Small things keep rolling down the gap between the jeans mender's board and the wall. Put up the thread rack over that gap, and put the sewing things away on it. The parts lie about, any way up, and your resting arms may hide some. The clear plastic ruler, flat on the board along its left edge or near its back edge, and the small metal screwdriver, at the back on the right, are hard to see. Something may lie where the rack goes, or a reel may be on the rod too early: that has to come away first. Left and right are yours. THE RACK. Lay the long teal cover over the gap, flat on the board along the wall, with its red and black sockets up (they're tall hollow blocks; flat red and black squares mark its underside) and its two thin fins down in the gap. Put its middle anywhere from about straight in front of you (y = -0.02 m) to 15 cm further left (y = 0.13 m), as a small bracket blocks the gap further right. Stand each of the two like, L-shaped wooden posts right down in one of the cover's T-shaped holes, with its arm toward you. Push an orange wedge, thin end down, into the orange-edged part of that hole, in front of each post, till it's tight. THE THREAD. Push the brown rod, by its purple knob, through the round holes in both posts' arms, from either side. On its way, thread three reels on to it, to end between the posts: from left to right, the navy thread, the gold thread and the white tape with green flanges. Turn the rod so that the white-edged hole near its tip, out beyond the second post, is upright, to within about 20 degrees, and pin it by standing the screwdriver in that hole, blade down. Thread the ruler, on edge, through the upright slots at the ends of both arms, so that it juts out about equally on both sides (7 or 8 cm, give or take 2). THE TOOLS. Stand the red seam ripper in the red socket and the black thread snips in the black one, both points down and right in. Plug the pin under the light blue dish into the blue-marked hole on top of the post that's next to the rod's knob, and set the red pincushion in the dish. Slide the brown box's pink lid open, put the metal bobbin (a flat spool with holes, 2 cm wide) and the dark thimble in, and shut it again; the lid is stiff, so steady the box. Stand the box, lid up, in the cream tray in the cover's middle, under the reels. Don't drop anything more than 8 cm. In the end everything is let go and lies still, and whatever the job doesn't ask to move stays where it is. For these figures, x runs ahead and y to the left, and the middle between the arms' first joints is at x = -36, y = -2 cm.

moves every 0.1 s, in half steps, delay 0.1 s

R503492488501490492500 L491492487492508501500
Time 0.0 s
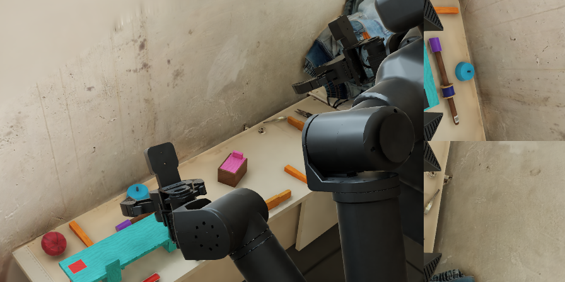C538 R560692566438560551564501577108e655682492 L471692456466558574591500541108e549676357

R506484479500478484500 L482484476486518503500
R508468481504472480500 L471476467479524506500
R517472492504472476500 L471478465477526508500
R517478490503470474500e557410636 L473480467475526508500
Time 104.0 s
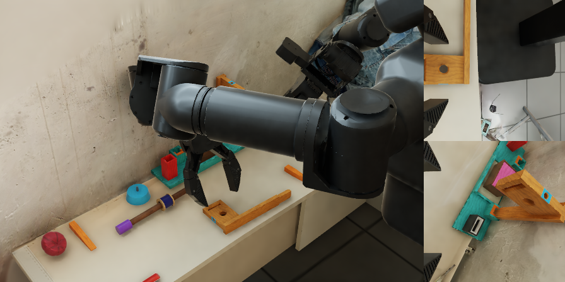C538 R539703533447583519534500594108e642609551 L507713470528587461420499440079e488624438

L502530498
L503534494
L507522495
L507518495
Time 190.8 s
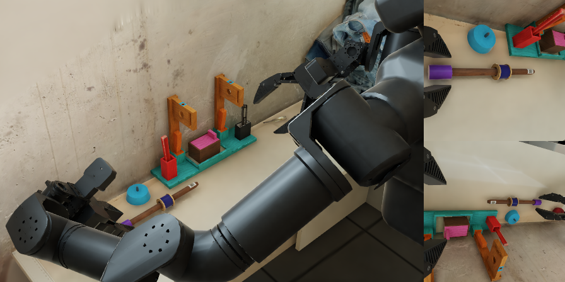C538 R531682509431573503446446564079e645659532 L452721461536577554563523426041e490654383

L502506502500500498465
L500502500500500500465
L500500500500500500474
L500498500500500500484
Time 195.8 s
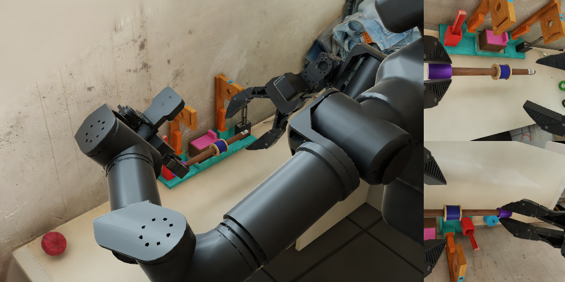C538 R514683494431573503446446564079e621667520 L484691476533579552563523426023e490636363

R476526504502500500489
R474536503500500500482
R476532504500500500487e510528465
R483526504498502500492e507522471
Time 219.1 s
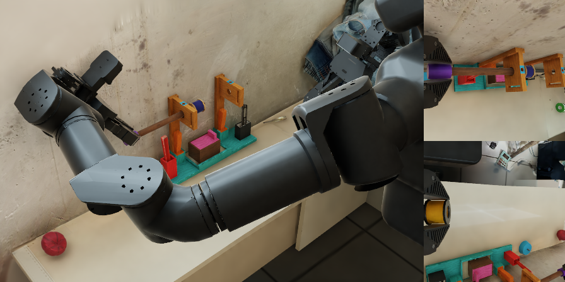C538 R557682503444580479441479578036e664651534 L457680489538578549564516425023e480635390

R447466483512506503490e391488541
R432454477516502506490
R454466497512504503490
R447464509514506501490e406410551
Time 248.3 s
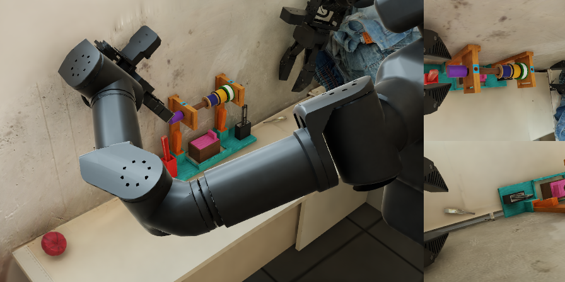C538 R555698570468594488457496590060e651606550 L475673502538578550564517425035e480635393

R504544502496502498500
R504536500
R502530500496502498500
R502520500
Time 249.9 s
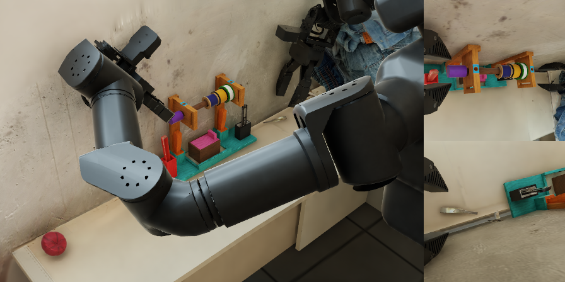C538 R554712571468594487459499591057e646613551 L475673502538578550564517425035e480635393

R493536489498506500473
R493532491500504500481
R493526493500504500488
R494514495498502500495
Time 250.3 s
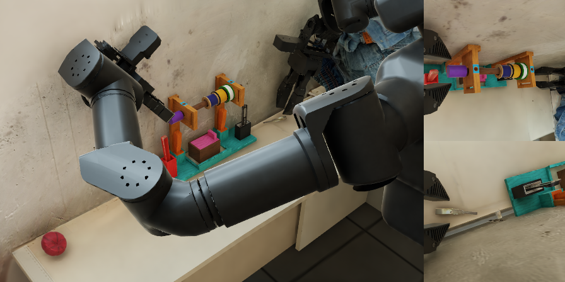C538 R553719569468594488463499593030e644615550 L475673502538578550564517425035e480635393

R494512497
R494512499
R494514497
R494514497
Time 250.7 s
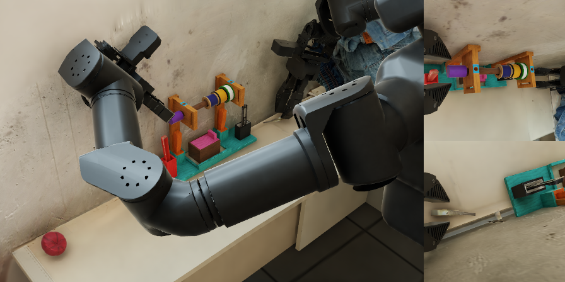C538 R552721569468594487463500593030e643617550 L475673502538578550564517425035e480635393

R496508498
R496506498
R496506500
R496506500500500502471
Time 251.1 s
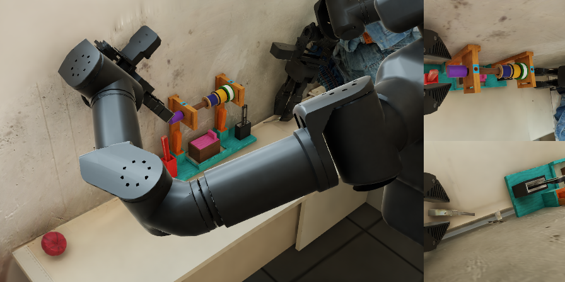C538 R551723568468594487463500593030e642618550 L475673502538578550564517425035e480635393

R498502500500500502471
R502500500500502500480
R502502502500502498491
R502502500500500500491
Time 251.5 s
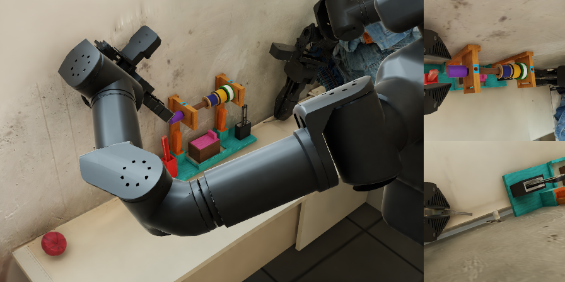C538 R551723569467594487463500593010e642618550 L475673502538578550564517425035e480635393

R502500500500500500491
hold
hold
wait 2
R499482492 L518502500502496502512
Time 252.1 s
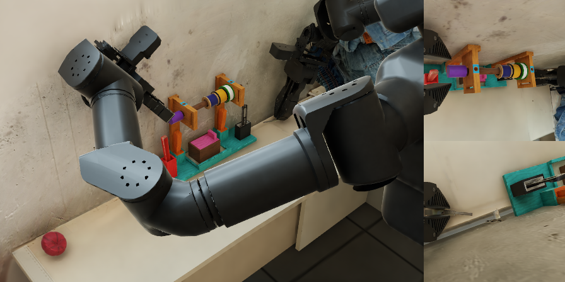C538 R551723569467594487463500593010e642618550 L475673502538578550564517425035e480635392

R500464484 L536502500504492504512
R492452481502494504491 L557504510505488509533
R487448485503490506491 L566506521509486513527
R489456487504492504491 L564504519507490511519
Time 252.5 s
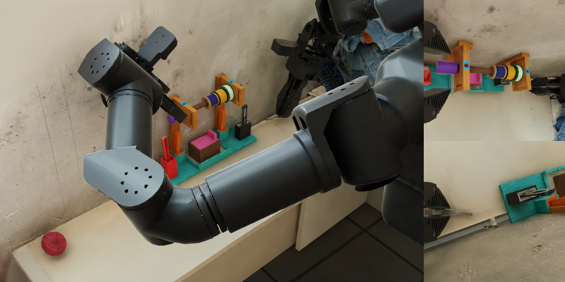C538 R551716565467594487460499592010e645615550 L484673505527577557570525433064e481636389

R489464491505484509491 L558506526507486511530
R489466491507476511491 L554504542511480513525
R495474493505478511491 L560504538511486511519
R491476491505476511491 L557504538511486511521
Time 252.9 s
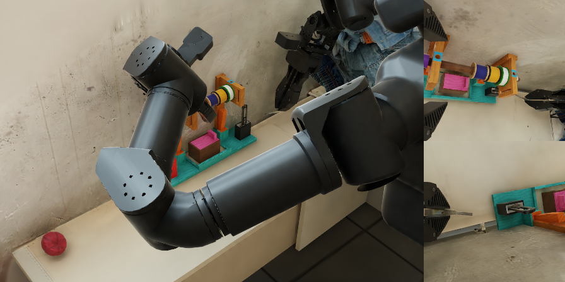C538 R549710562464592485448493585010e648612550 L494674512513575565575535444092e482640391

R491478493507476511491 L556504544511482513515
R489478493507478511491 L558502540509484511511e520552564
R490480495509478511491 L558504538509486511505e525552571
R488478495509474513491 L560506544509486511500
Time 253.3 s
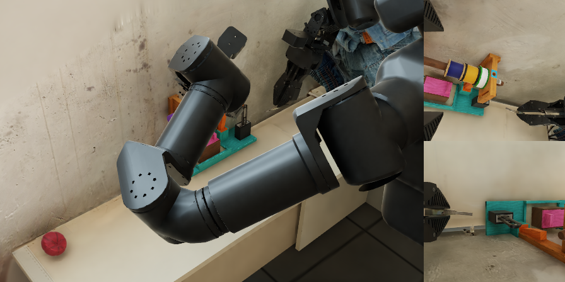C538 R548707561460590484435485575010e651612550 L503674521496570571578547458108e485648402

R491480493507478511491e514510497 L557506538507490509500
R488480497509476513491e514512497 L545504529506494505500
R485478492511470515491 L534502525504492504500
R486478495512468517491 L523504514
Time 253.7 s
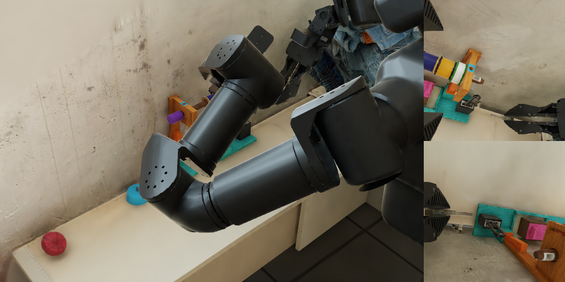C538 R545702559455587481424474559010e654613550 L511675527487567573578552466108e490654413

R486476497514468518491 L512502505
R488478497514470518491
R488478497514470518491
R490480497514470518491
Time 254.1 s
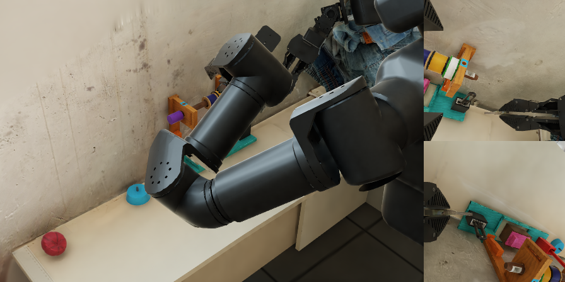C538 R543698557449583478417458536010e655614549 L513675528487567573578552466108e491655416

R488480497516470518491
R486478497516470518491
R484478494516470518491
R486478497518470518491
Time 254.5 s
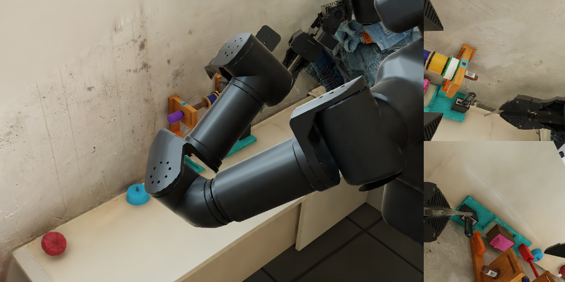C538 R540694556444579476418445511010e654614550 L513675528487567573578552466108e491655416

R486478495518470518491
R486478497518472520491
R484478496518472520491e488510501
R486478495518472518491e486510501
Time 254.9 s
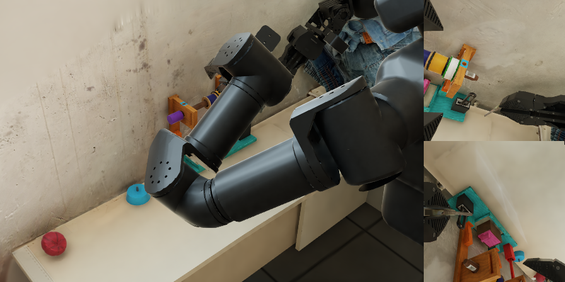C538 R538690555439575474426434486010e651614550 L513675528487567573578552466108e491655416

R485476492518472520491
R485478492520472520491
R486478495520474520491
R487476493520474520491
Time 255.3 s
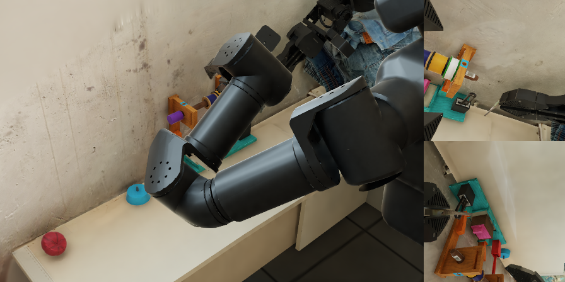C538 R536686553434569471442428462010e649615550 L513675528487567573578552466108e491655416

R486476495520474520491 Le492490499
R485474492522474520491 Le492488499
R485474492522476522491 L494494501
R485472488522476522491
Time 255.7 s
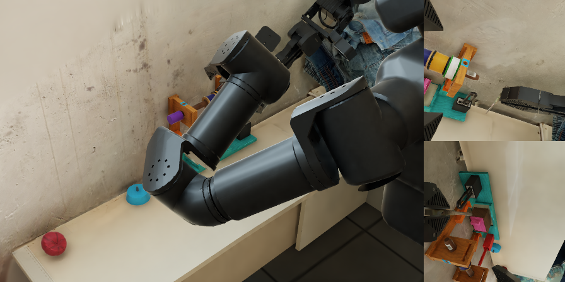C538 R533682552429564469461429441010e649614550 L512675528486567573578553466108e490654416

R487476491524476521491 L504500500
R487474491524476522491
R487472491524476522491
R487474491524478522491
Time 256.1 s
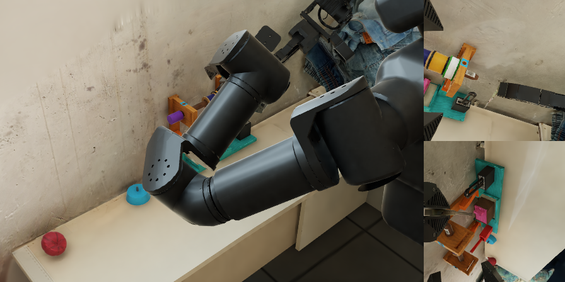C538 R531679550426559467481435426010e650614550 L513676528487567573578552466108e490654416

R487474489524478522491
R489474489524480522491
R489476491524480521491
R487476489526480521491 Le492488497
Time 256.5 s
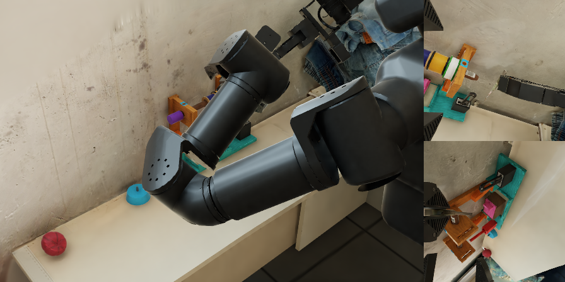C538 R528674549422552466503448414010e653614550 L513676528487567573578552466108e490653416

R487476489526482523491 Le490486497
R487474487526482523491 L496496502
R489478489526482523491
R487474489526482523491 L504502498
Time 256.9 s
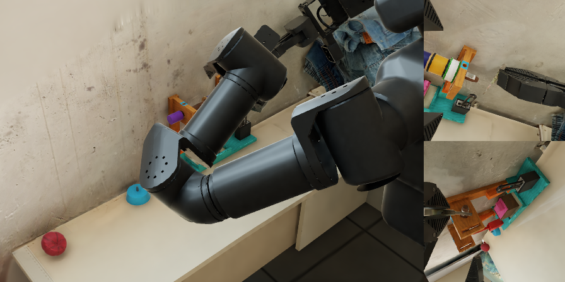C538 R525668546418545464525471407010e655614549 L512675528487567573578553466108e489652416

R487476489526484523491 L504502498
R485474486526484523491e506516497
R485474486526484523491
R481474486524488521491 Le490486497
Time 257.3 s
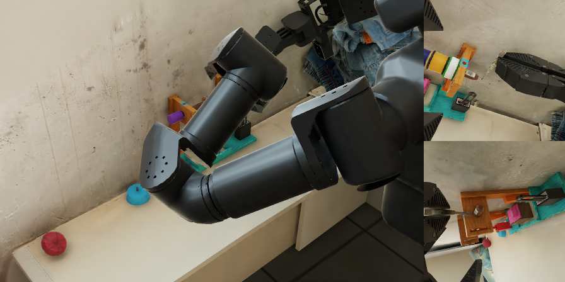C538 R522662544415538463539495408010e656616549 L513676528487567573578552466108e489651416

R483482484520490516491 Le490484497
R485486486515492512491 L494498501
R491502493506496505491
R494510495 L504504498
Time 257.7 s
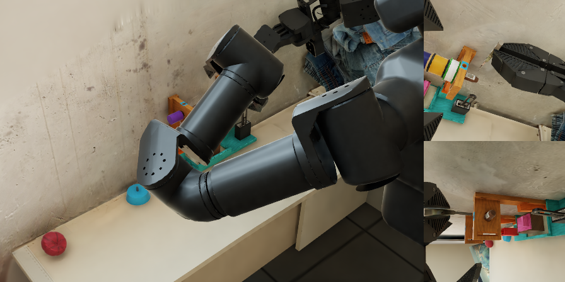C538 R519660542414535462543508410010e656617549 L512675528486567573578553467108e488650416

R498516500
R498516502
R498518502 Le490482497
R498516502 Le488480497
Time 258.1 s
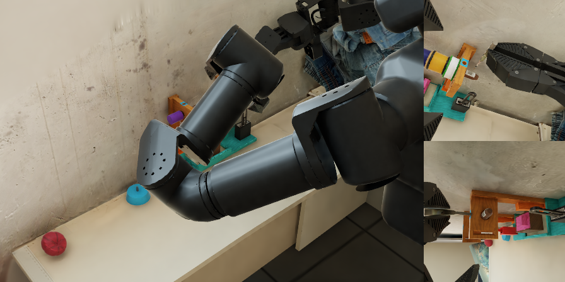C538 R519662541414535462544508410010e655618549 L514676528488567573578552466108e488649416

R498510502 L494496501
R498504502
hold
hold
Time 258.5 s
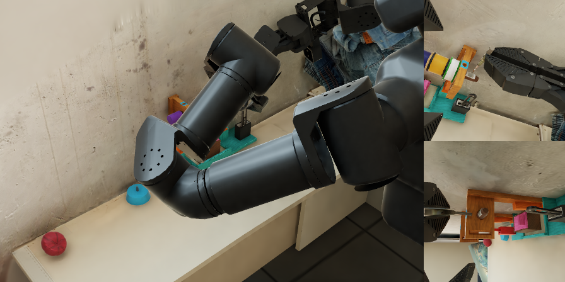C538 R519663541414535462544508410010e655619549 L513676528487567573578552466108e487648415

hold
hold
hold
hold
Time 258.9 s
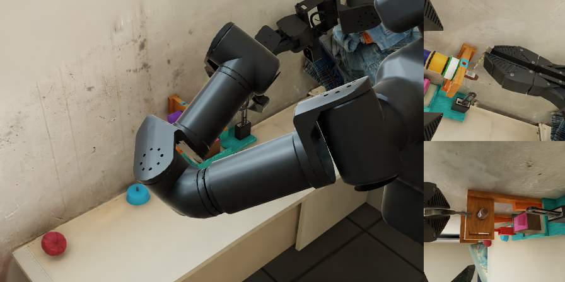C538 R519664541414535462544508410010e655619549 L513675528487567573578552466108e487647415

hold
R500500502
R499502506504500500491
R500506504
R500506500
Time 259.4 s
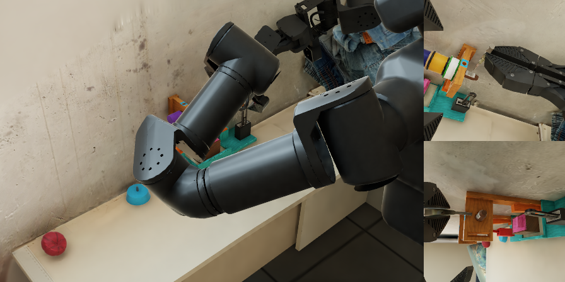C538 R518664542414535462543510410010e655619549 L513675528487567573578552466108e487647415

R500508498
R500508500
R500510500
R500510500
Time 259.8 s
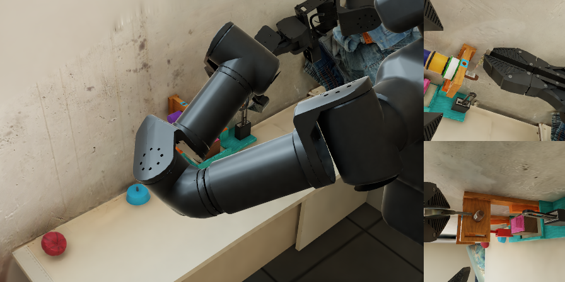C538 R518666542414535462543510410010e655619549 L513675528487567573578552466108e487647415

R500512500
R500512500
R500516500
R500516498
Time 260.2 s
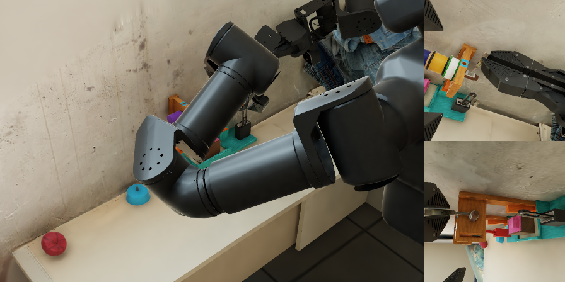C538 R518668542414535462543510410010e654620549 L513675528487567573578552466108e487647415

R500518498
R498518498
R500512500
R500510500
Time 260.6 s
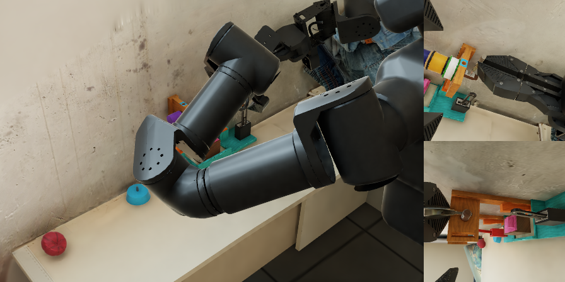C538 R518671542414536462543510410010e653622549 L513675528487567573578552466108e487647415

R500512500
R500514498
R500514500
R500514500
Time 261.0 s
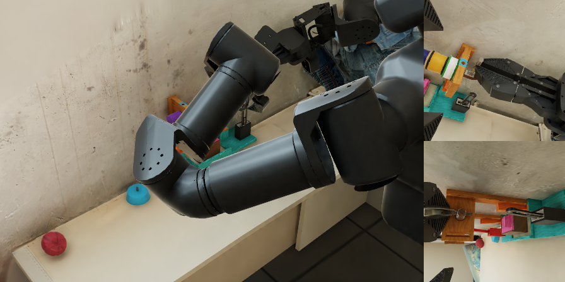C538 R518673542414535462543510410010e653622549 L513675528487567573578552466108e487647415

R502512500
R502508500
R502506500
R502506502
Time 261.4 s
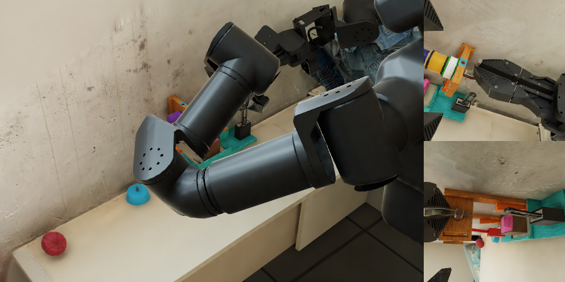C538 R518674542414535462544510411010e653623549 L513675528487567573578552466108e487647415

R502506502
R502506500
R502506500
R502506500
R502506500
R502504500
R502504500
R502504500
R502504500
R502504500
R502504500
R502504500
R502504500
R500502500
R500500500
R500500500500500500514
R500500500500500500514
R500500500500500500511
R496488500500500504505
R496486500
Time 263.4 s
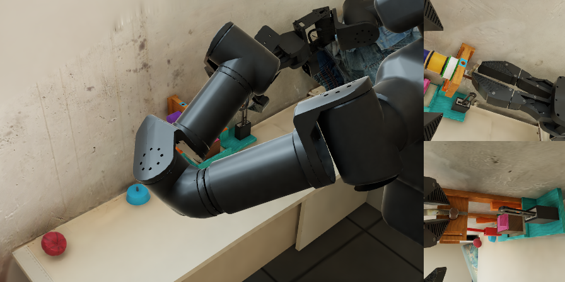C538 R518676542415536462543510410022e653623549 L513675528487567573578552466108e487647415

R498490500
R498492500
R498494500
hold
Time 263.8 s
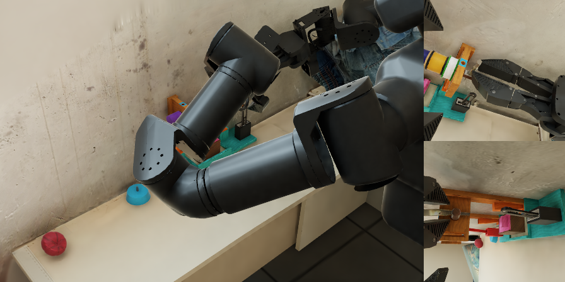C538 R518675542414535462543510410022e653623549 L513675528487567573578552466108e486647415

hold
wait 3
R512492505 L490500483498498498500
R521484510 L481500468498496498500
R529476513 L471498451496492496493
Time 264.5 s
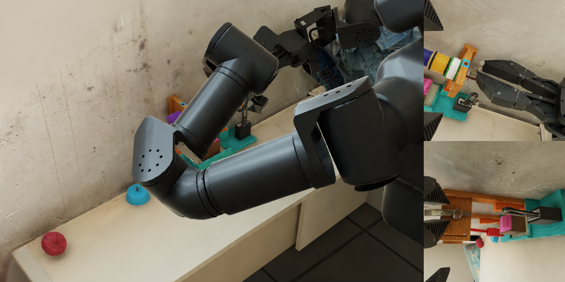C538 R520673543414535462543510410022e655622548 L511675525486567573579551467108e486647412

R531470513 L470500439495490493493
R529474513 L467498444496490496494
R521482510 L467498444496488496491e486482454
R518486506 L464500440495486493493e483472450
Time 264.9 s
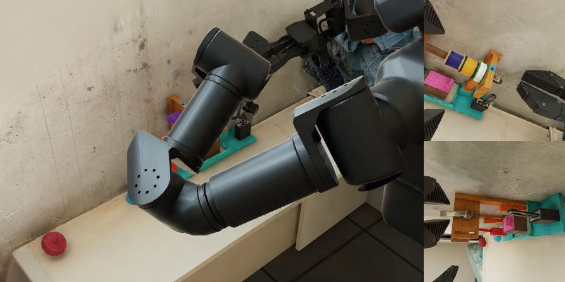C538 R526668546414534463543510410022e660620548 L506676513485571568583546470100e485647404

R516488506 L454494441495484493495
R510492505 L471494465496490496500
R504496502 L474498461496490496494
L467502444495486493495e493474451
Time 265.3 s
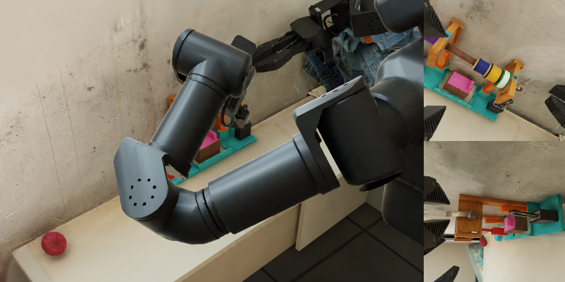C538 R528667547414534463543510410022e662619547 L500676503483574565588541476094e483643395

L456500435493484493500e492464439
L470498463494490495500
L474498463496488496494
L471500447493486493494e498454443
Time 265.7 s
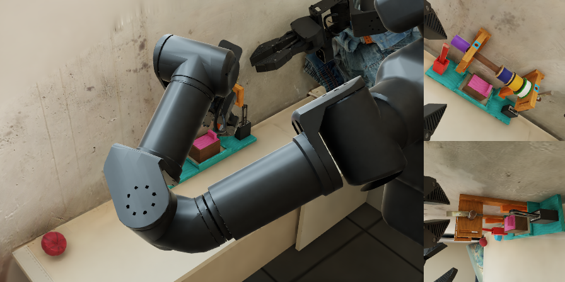C538 R528667546414535462543510410022e662619547 L494676493481578560591537482090e482637385

L456500435493482491495e499436430
L468500461494488495500
L478502460494488495493
L473502447493486491494e507448448
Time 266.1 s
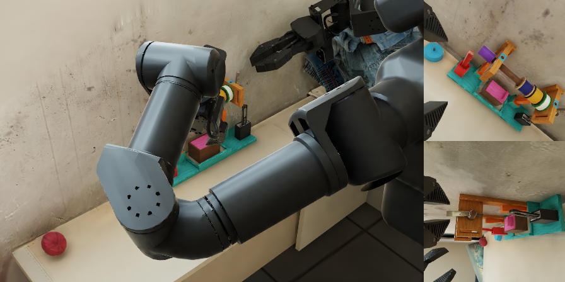C538 R528667546414535462543510410022e662619547 L488676483479582554594531489084e483629375

L458500436491482491495e512436439
L474502459494488495500
L478502460494488495494
L473502445491486491494
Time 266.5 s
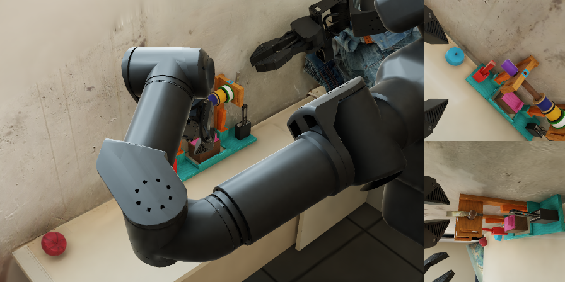C538 R528667546414535462543510410022e662619547 L482675474478584549596527497079e484621367

L462502436489482491495
L476500461495488493500
L478500460495488493494
L471502447493484491494
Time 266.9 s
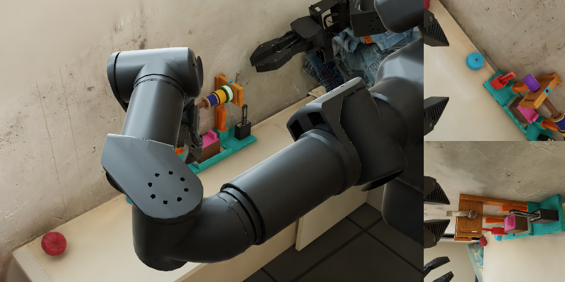C538 R528667546414535462543510410022e662619547 L476675462478589541598521507073e488612359

L462502436491480491495
L478504458493488493500
L478504458493488493494
L473504445491486489494
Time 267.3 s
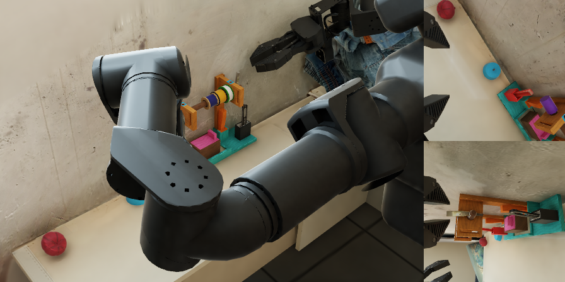C538 R528667546414535462543510410022e662619547 L471675453479592535597516516067e492605354

L462502434491482489495
L476502457494488495500e518466486
L476502457494488495500e517464490
L473504445491486491500
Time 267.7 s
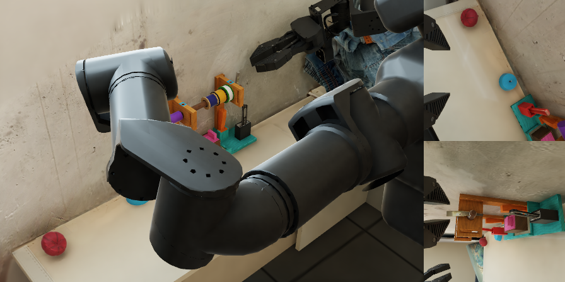C538 R528667546414535462543510410022e662619547 L465676442482594528596511525063e496600351

L462502436489482491500
L478502460495488493500
L476506459495488493500e514468497
L471512445493486491500e514464499
